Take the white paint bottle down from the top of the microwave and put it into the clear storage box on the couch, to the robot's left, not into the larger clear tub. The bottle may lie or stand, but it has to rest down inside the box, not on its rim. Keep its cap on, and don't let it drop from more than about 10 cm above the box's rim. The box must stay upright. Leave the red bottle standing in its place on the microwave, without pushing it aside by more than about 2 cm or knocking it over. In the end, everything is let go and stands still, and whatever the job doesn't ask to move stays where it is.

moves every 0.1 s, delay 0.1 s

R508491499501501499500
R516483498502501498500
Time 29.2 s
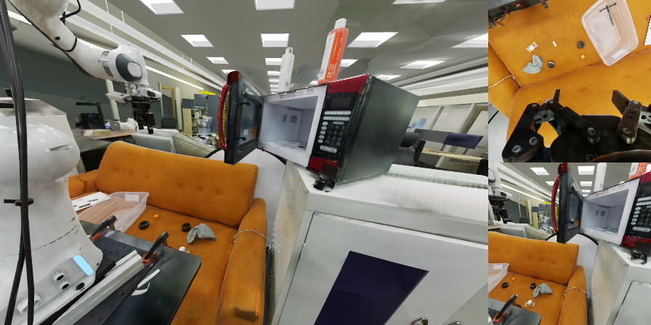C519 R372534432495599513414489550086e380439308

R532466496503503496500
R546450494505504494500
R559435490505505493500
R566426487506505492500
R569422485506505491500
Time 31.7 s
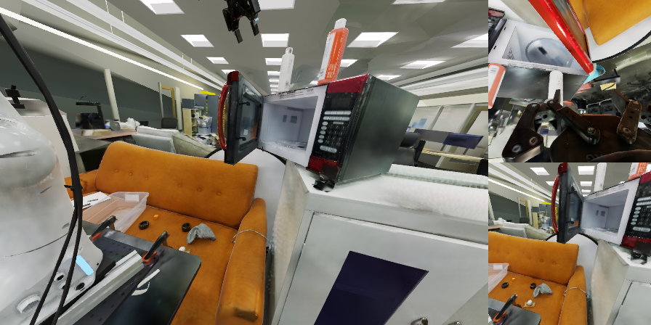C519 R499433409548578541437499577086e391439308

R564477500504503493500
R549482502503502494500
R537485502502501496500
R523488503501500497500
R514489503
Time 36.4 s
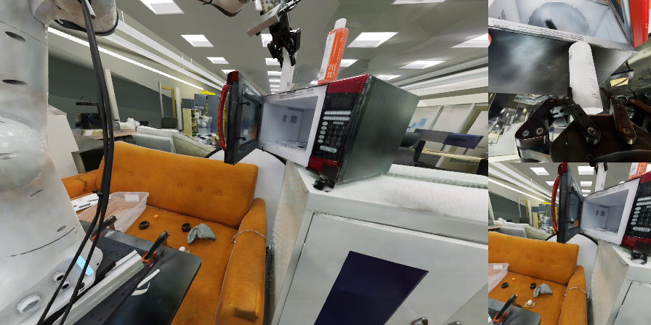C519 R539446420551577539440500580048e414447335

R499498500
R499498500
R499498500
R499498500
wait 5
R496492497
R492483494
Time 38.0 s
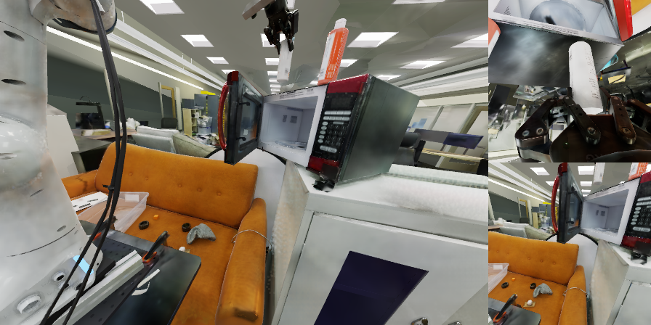C519 R532433420552575541438500579048e413447334

R397495524499501502490
R390508525498497503490
R388516523498494503490
R391526519498492502490
R394533516499491501490
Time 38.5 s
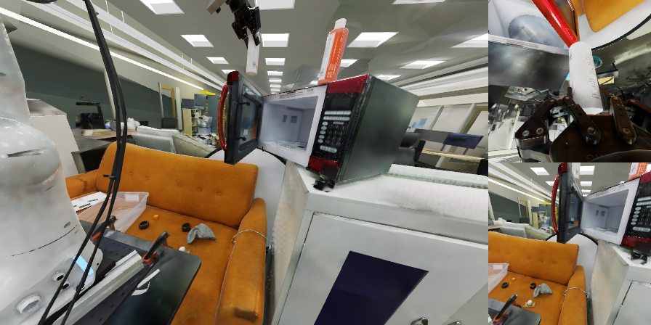C519 R497429434549576543434499575048e400441326

R398544514499491500490
R401552513500491499490
R406562510500491499490
R409569507500490498490
R413574505500490498490
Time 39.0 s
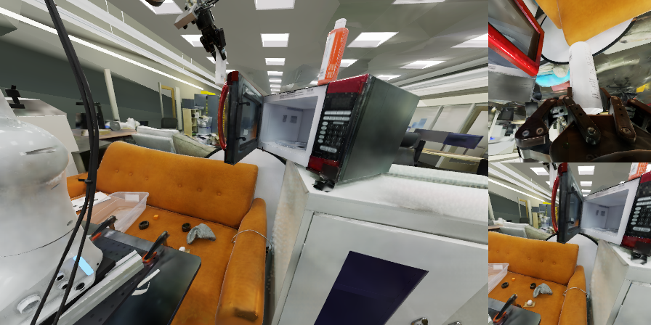C519 R461443447540577549424498565048e389439314

R416576503500490498490
R417576502501491498490
R418575502501491497490
R418574502501490497490
R418573503501490497490
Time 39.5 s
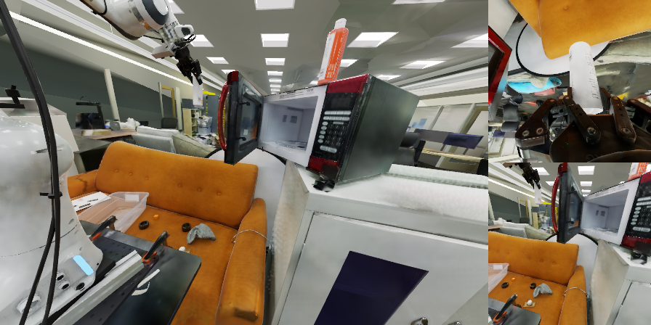C519 R430469455532578554415498553048e384439305

R419573502501490498490
R420572502502490498490
R421573502502490498490
R422574503502490498490
R422576502501490498490
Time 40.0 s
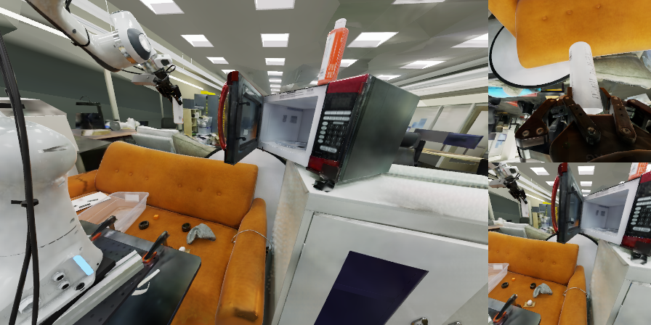C519 R400496461524577558408499540048e381439306

R423577501501489498490
R423577498501489499490
R425578497501489499490
R427579494501489499490
R428579492501489500490
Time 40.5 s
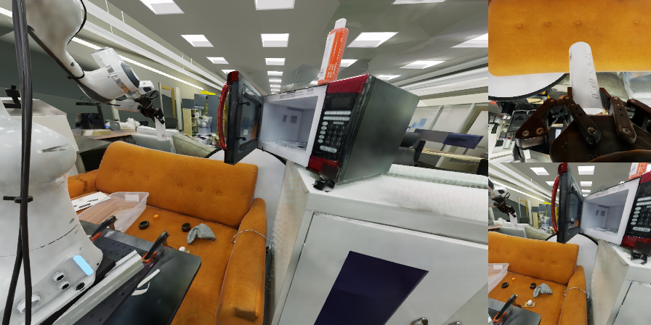C519 R371524464517577562404500527048e380439317

R428580490501489501490
R428581488500488502490
R427580488500488502490
R426580488500488502490
R425581485501488502490
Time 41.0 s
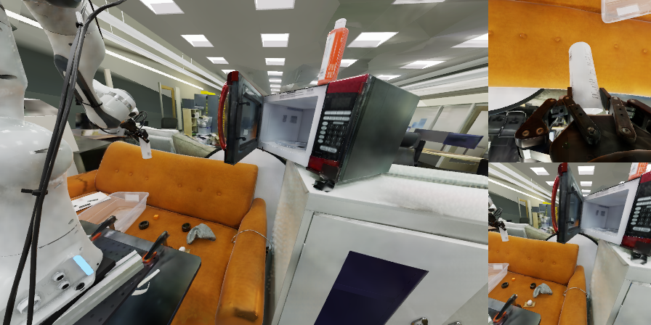C519 R345554461508577563401501512048e382443337

R425582483501489501490
R426582480501489501490
R427581478501489500490
R428581475502488500490
R429581472502488501490
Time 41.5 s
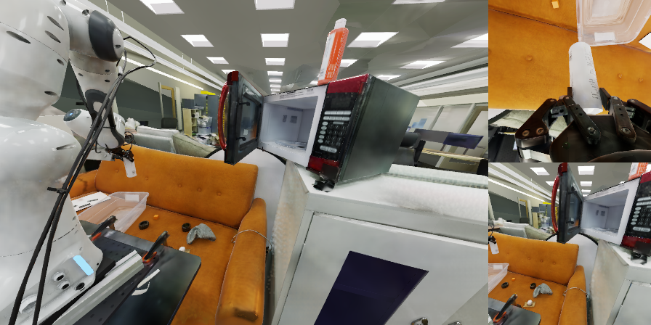C519 R320585455499578563400500498048e380457360

R433576471502488501490
R438571471502489501490
R447559474502490501490
R454548477502491502490
R464533482503493502490
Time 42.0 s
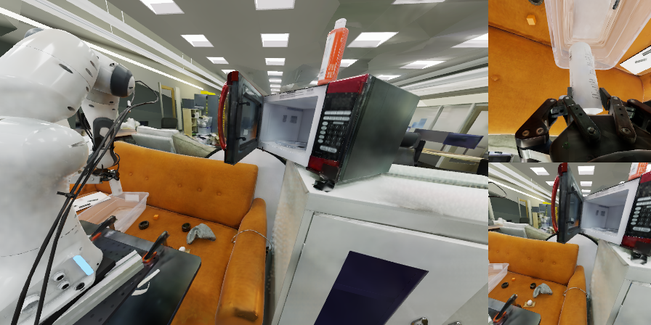C519 R300614446491578562401501485048e372475377

R472521486503495502490
R480508490503496501490
R485499491503497501490
R489494492503497501490
R491492492503497501490
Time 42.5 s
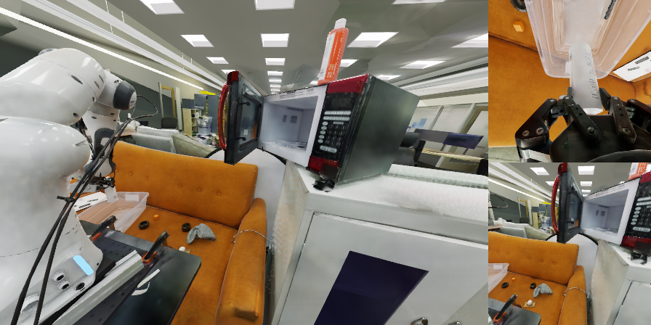C519 R294623444489578561402500482048e369484381

R491492490503497500490
R491493489503497500490
R493493490503497500490
R496494491
R501494494
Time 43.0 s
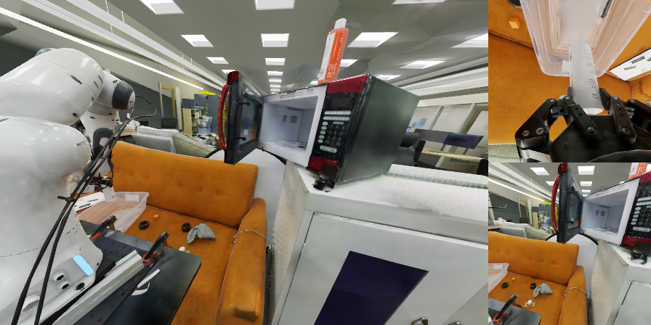C519 R291623443487577562402500480048e368484381

R504494498
R505494500
R504496501
R503498501
R503501501
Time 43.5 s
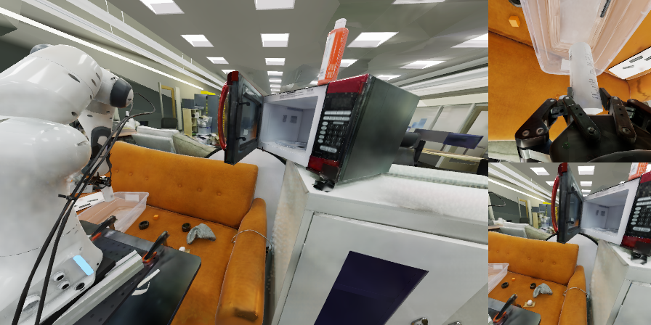C519 R290621442487576563402500479048e367483380

R503502501
R502503501
R501503500
R499502500
R498502500
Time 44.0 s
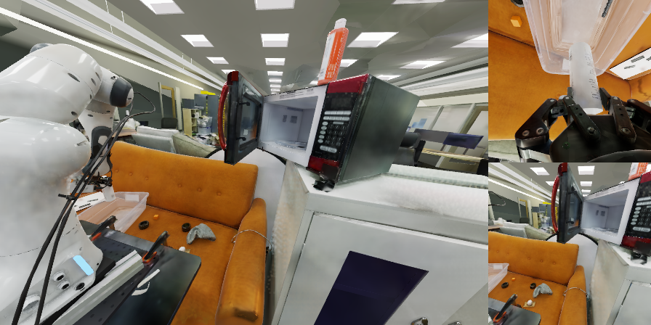C519 R292621442487576563402500479048e367482380

R498502500
R498502500
R498502500
R498502500
R497511505
R496520510
R493537520
R490552529
R487566534
R484576535
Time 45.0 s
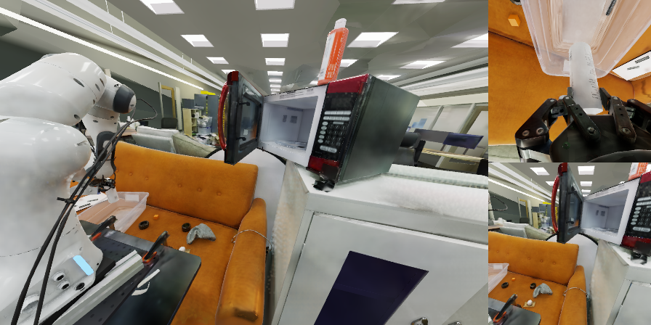C519 R292628447487576564402500480048e367490383

R483582531
R483586527
R484581520
R486574515
R488561510
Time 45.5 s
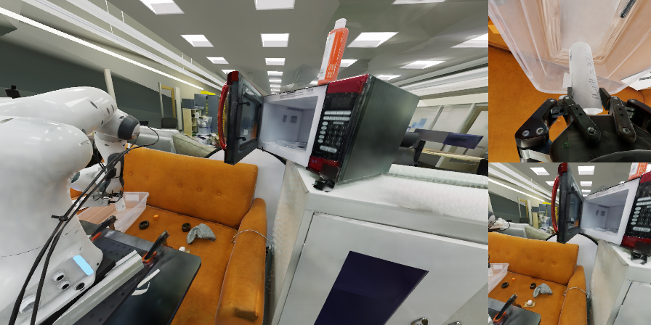C519 R290654456488576564402500482048e363515388

R489550508
R490537506
R491528505
R493521503
R494516502e487516492
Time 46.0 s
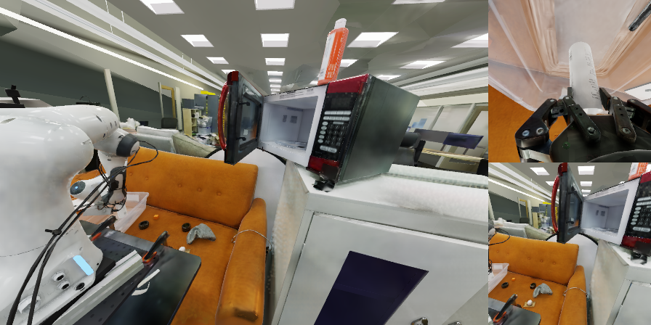C519 R289669458488576564402500482048e361531387

R495512501e488511493
R495508501
R495506500
R496506498
R498507498
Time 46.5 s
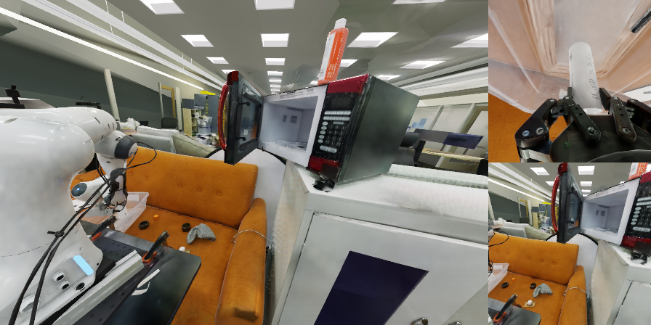C519 R288671459487576564402501479048e358533386

R499506498
R500504499
hold
hold
hold
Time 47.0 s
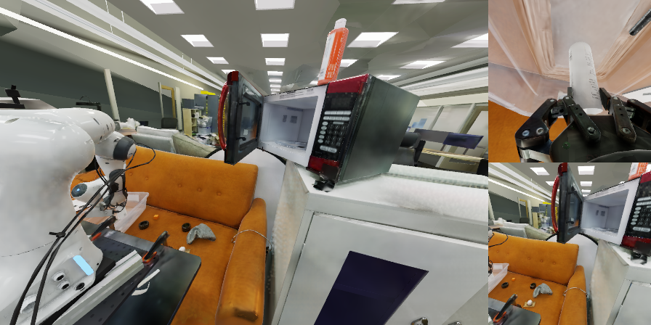C519 R287672459487576563402500479048e357535385

hold
R501499499500501500538
R501499499500501500538
R501498499500500500538
R501498499500500500531
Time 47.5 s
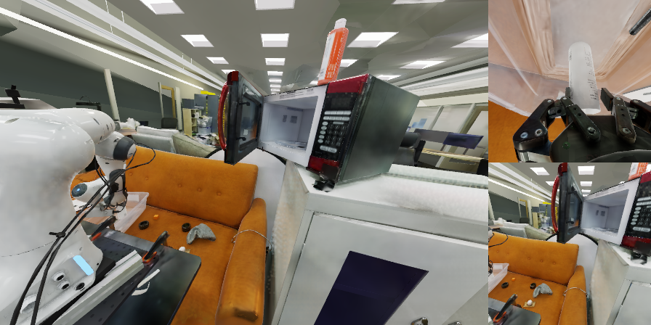C519 R287672459487576563402500479059e357535385

R502492495500500500522
R502486491500500500514e496477502
R504473483500500500505e497460504
R507462476
R511448469
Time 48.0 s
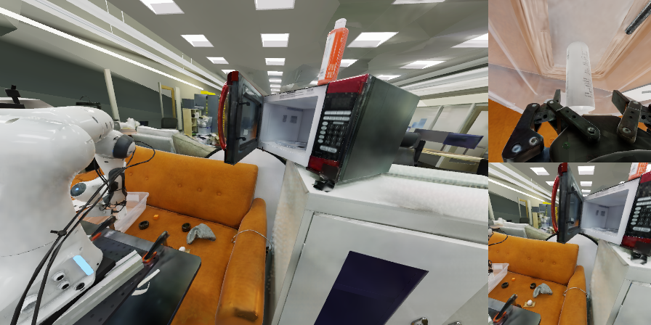C519 R286670457486577563402498480086e357531385

R516438465
R519437465502500497500
R522439466502500497500
R523450471502500497500
R522460475501501497500
